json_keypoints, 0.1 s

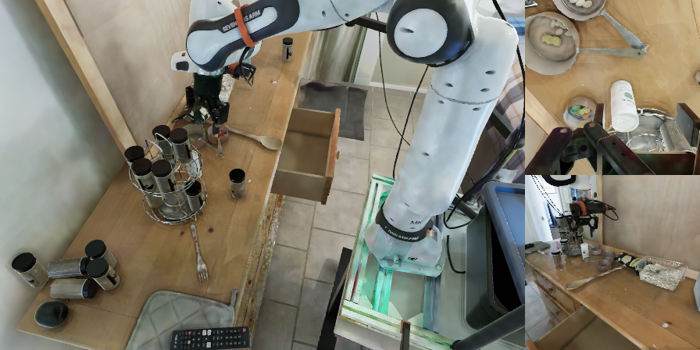R 579 -25 442, 6 21 -98, -95 30 1, 69. Camera 169 579 1074, 24 -60 -77, -93 -37 0
{"arm": {"points": [572.2, -50.0, 558.8, 621.4, -38.3, 441.3, 536.5, -11.3, 442.2]}}

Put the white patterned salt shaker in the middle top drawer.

{"arm": {"points": [594.0, -23.1, 551.8, 643.8, -0.8, 435.9, 556.0, 17.9, 436.5]}}
